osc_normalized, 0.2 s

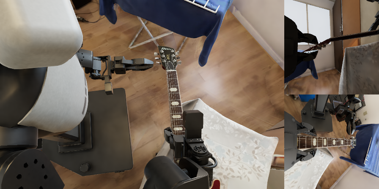R 383 -138 28, 4 50 -86, 100 -8 0, 51. L 329 168 -38, 100 -8 0, 1 6 -100, 24. Camera 241 -220 749, 4 30 -95, 99 -13 0

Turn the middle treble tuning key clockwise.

[0.000, 0.000, 0.000, 0.000, 0.000, 0.000, 0.77, -0.003, -0.002, 0.007, -0.232, 0.025, 0.000, 0.49]
